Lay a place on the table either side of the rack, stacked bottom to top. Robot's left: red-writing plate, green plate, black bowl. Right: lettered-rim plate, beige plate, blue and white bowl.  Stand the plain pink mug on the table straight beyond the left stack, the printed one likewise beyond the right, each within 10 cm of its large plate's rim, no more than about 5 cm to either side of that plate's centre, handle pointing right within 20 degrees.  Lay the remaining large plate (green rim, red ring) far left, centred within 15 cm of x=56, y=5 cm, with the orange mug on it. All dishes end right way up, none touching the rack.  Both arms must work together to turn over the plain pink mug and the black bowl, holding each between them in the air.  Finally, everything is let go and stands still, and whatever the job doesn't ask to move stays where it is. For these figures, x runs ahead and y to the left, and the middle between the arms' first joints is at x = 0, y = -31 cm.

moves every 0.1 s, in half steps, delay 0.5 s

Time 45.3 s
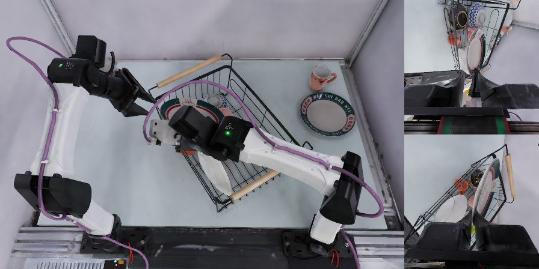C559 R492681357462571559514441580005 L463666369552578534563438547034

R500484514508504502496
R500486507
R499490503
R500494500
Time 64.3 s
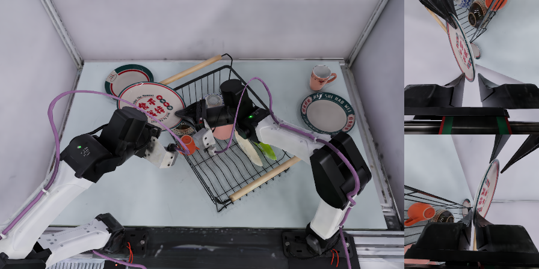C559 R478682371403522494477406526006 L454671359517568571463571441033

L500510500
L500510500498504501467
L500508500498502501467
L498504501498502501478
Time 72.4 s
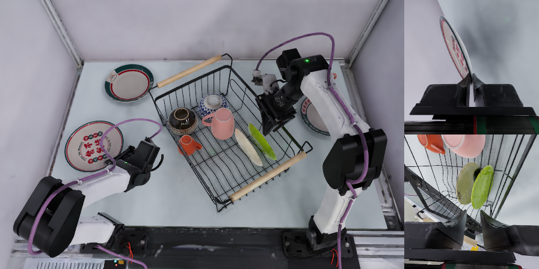C559 R547700367461592501580534550034 L418728356442555560539584461005

R485490502511500503500 L496526490493500504496
R486482504511500503500 L496518490495502503496
R489478505511500503500 L493506497497500502520
R490476504511500503500 L491496501497500502520
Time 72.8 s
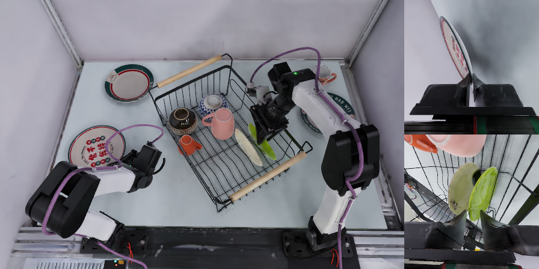C559 R543710366461592499580534549034 L418734356441555560538584461005

R490476504511500503500 L489498493492498503518
R490476504511500503500 L488502484489498505500
R492480503509500504466 L502496458485498507500
R494488501506498501466 L512488436480498510500
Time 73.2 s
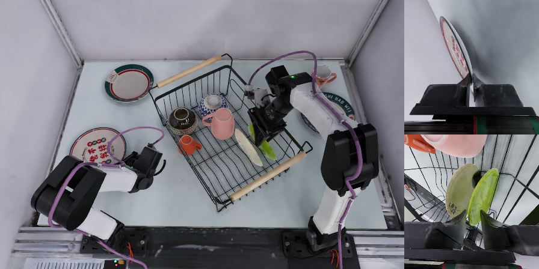C559 R543711366461592499580534549034 L417735356441555559538584460014

R498498501501500502478 L532468426482500509500
L548452426485504507500
R497502495496500500500 L535440431482518504500
R495502489492498503500 L517434433475532501500
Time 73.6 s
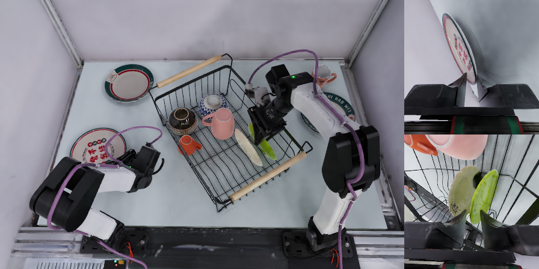C559 R542708366460592504580533551014 L416734354439555557536584459024

R504484488483500515496 L506424442467550499500
R511466488474500526496 L515422453458566500500
R510438494477500528496 L534420460446582503500
R504416495481500526496 L550418467439592507500
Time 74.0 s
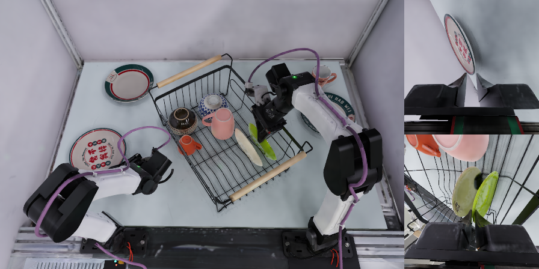C559 R542708366460592504579532552005 L425728349443555561533583455024

R490396492500494523496 L558412469434598508505
R476382489515492524496 L567410468433604506505
R473376484525488525496 L576400471438606499506
R471362480535486526496 L585394473442606489500
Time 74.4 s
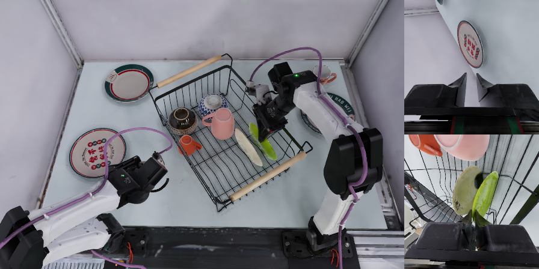C559 R543705367455589501578539549005 L427712344463559572527581447024

R471354487553470521496 L595386479454604479500
R468360494567456517496 L607384483465604470500
R457394496572438510496 L618398481475602464500
R448424497571428505496 L626408479485600460500
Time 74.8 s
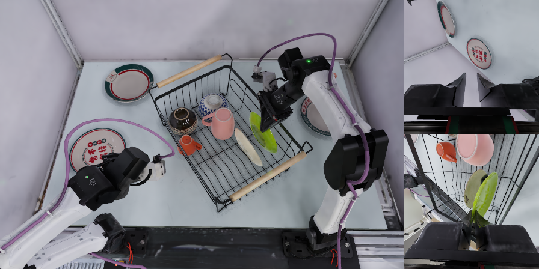C559 R542691368448585504575543550005 L435690344494571570502570429028

R435452498569420502496 L615446476486586466500
R424460503572416502496 L599474478485570472500
R416464505574414506496 L574498475483550480500
R411466504575412507496 L556506477483534484500
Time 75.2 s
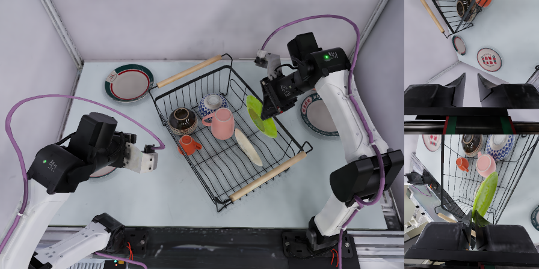C559 R538671366440577520561528574005 L445663347529574560479567428030

R407474499575412510496 L542506476484524486500
R405484498575412510496 L537506480485518488500
R402490497573412511496 L533506477485516488500
R400488498574412513496 L530504479485516488500
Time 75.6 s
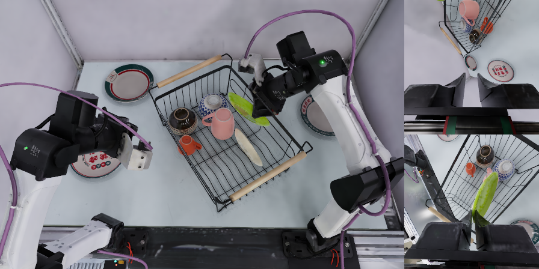C559 R529668364435574517533508594005 L453657347548572550467568435030

R398486495576414516496 L529504482488514489500
R397490493575414519496 L524504485491512489500
R398494488573416518496 L517504489493508493500
R398486483572418521496 L513504494495506496500
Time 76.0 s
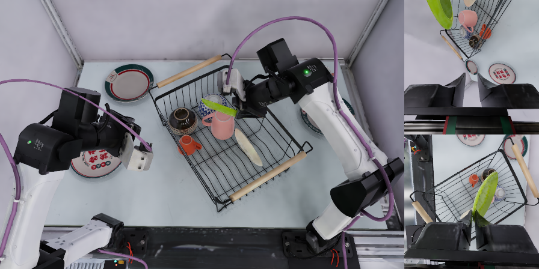C559 R517669362430570510494480598005 L455658347551572547465567435030

R412486484559430520496 L505502497
R427494484546444516496
R451496493529462513496
R466498502518476510496
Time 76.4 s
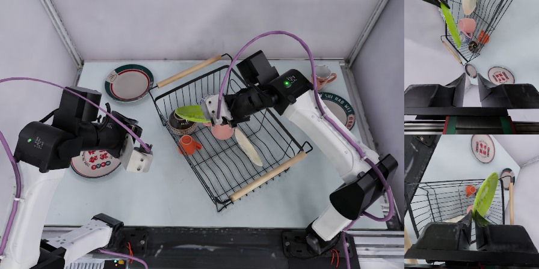C559 R504672359425567501459453579005 L458658345556572541464566434030

R474498504510484508496
R477500505505488508496
R479502504504490507496
R479502504503490508496
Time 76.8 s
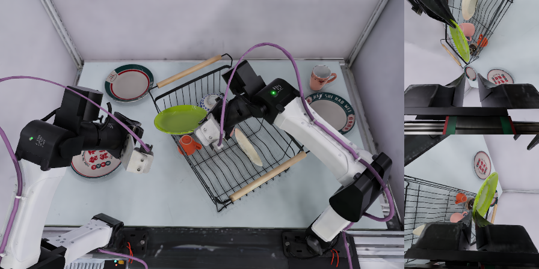C559 R495671356423563495444435551005 L459659344558572539464565433030

R483502503501492506496
R488502500500494504496
R494500499
hold
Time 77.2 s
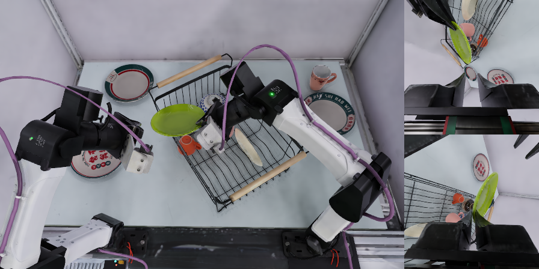C559 R494671356422562495443433548005 L459659344558572539464565433030

hold
hold
hold
L515510517500494496500
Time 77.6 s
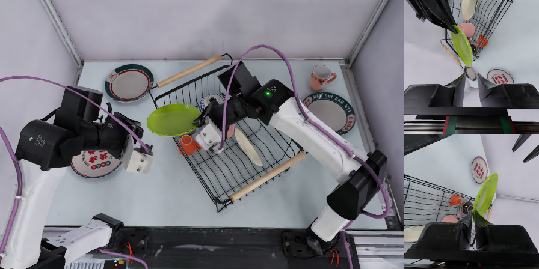C559 R492671356421561493443431545005 L459659344558572539464565434030

L530522533500492493500
L543540539496490490500
L549556540494490490500
L543552535495490492500
L536544532497492495500
L528534523498494497500
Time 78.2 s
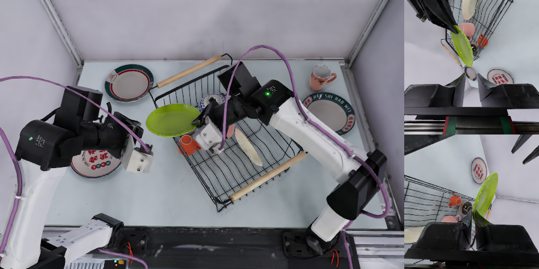C559 R492671356421560492443431545005 L460659345558571540465566434030

L522532517496496498500
L516526514496496498500
L509522511
L508516509
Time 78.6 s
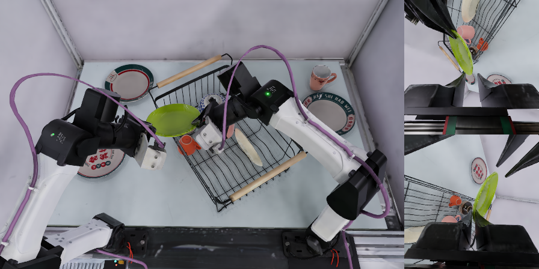C559 R492671356421560492443431545005 L466667349559572538467564431030

L507516507
L507516507
L506516506
L506514506496498500470
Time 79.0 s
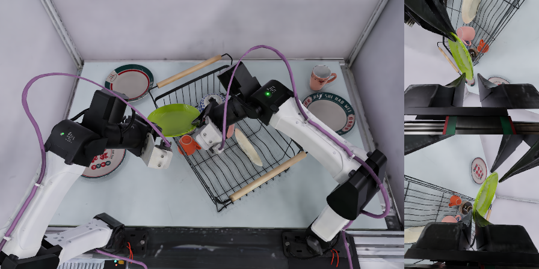C559 R492671356421560492443431545005 L467668350559571538467564431030

L505510504498498501470
L502504503500498500480
L502498503502500499495
L500496504502498499495
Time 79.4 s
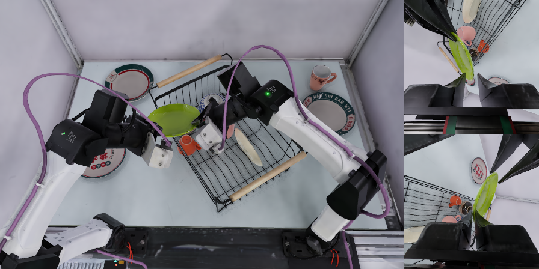C559 R492671356421560492443431545005 L468669350559571538468564430030

R498496501 L500494504502498499495
R500496500 L500494504
R500496500 L500494504
R498496501 L500496504
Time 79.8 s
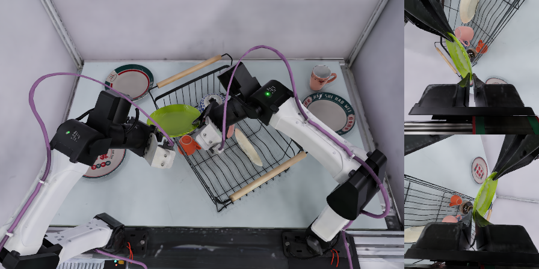C559 R492672356421561492443432546005 L468671350558573537468562429006

R498496501 L500496504
R500496500 L500496504
R500496500 L500496504
R500496500 L500496504
R498496501 L500496504
R500496500 L500496504
R500496500 L502496503
R498496501 L501496502
L501496502
R498496501 L501496502
R500496500500500500530 L501496502
R500496500500500500530 L501496502
R500496500500500500526 L501496502
L499500494
L497502488498506501495
L497504488497506502495
R502506499 L499504487497506502495
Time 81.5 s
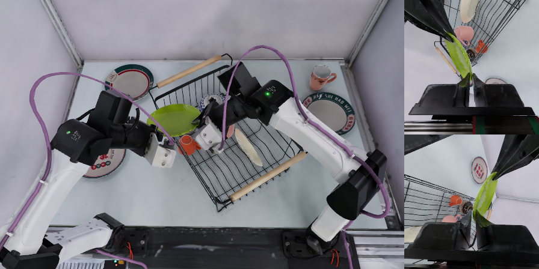C559 R492671356421561493443431545033 L468671351558572539470563428005

R523498488494498494500 L500504486497506502495
R546490479490498492500 L500502486498506501495
R570470480489500493500 L499500491
R590454486489502493500 L496498498500500500495
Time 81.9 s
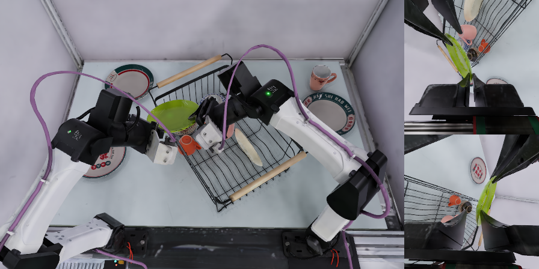C559 R492670356420560493444431545034 L469670352558571540471564429005

R592468530479520489507 L472504504504482502495
R583494566466536483507 L446510508508462505495
R535562579451542474513 L409522512511436507495
R491628584436544465508 L380538518512416509495
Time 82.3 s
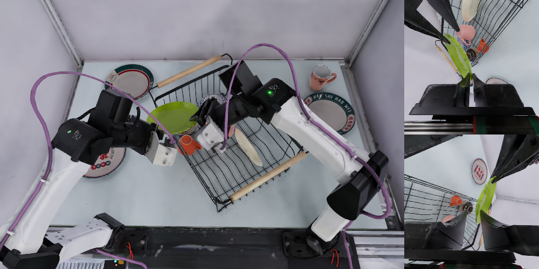C559 R495668354422561490442433546034 L468671351558572538469563429005

R457676560428540460514 L367552528514404510495
R445684544431538458509 L363560538514398510495
R442674524438536461515 L367574543512396511495
R440660521445536464509 L370582545512394511495
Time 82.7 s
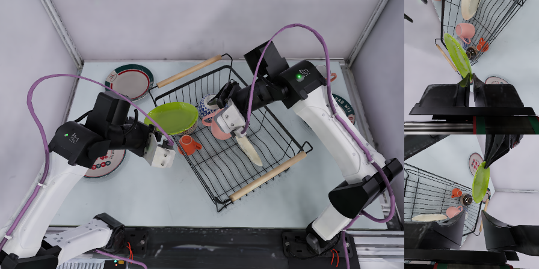C559 R506657362421561499449435556043 L464671350553572544474564428005

R447650524451536467513 L375592545513394513495
R451644528457536468507 L377598541516394514495
R464618525467528473508 L382600538517396516495
R474594519477520479500 L385602534519396516495
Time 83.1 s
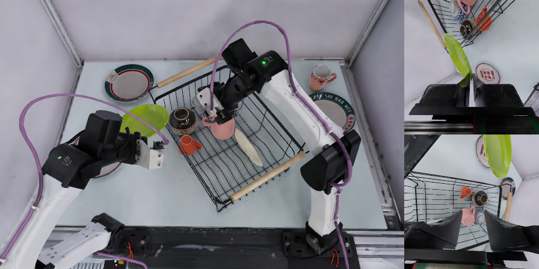C559 R497682370431571487451467581059 L447681351527573562499565424005

R489562512486514485500 L398600533521400518495
R499540506492508486500 L407600529520402521495
R505530504495506489500 L431584522515422521495
R505530504496504490500 L448564516513440520495
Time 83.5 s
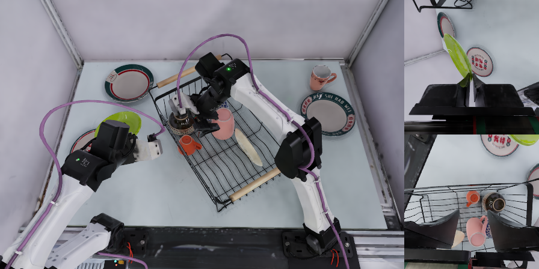C559 R488703373439576479461494592073 L429701355488575565529565430005

R509538499494504487500 L462532507514460515495
R511540498494504487500 L468510501515472512495
R510538496494502487500 L469496496515478512495
R508532497495502492500 L471494492510482513495
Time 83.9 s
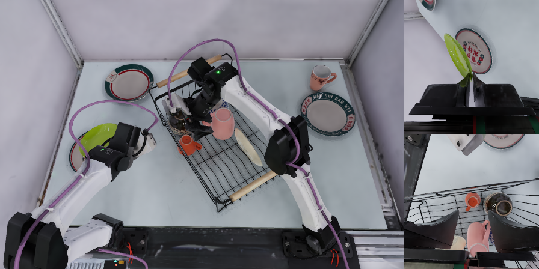C559 R485704374438576479464497593074 L420718358461575553546566440005

R507522496496500493500 L472496489507484512495
R505510497 L471496487506484513495
L474498488506486513495
L479498489502490511495
